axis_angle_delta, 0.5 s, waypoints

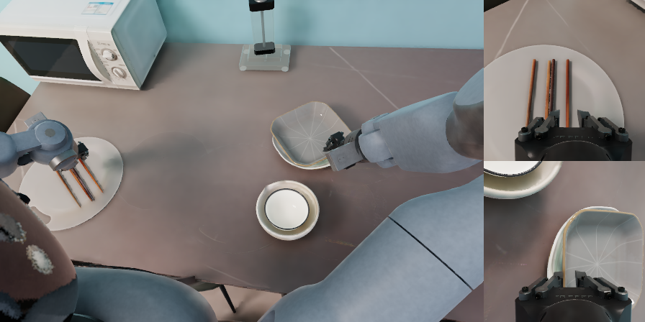R 539 -319 61, 46 26 -85, 73 43 53, 18. L 503 405 72, 36 37 -85, 71 -71 0, 27. Camera 9 -211 858, 53 13 -84, 7 -99 -11

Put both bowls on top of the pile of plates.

right position: -1.2 -0.7 1.4; rotation: -0.34 0.92 -0.17 0.6
left position: 0.0 0.0 0.0; gripper: 2.8
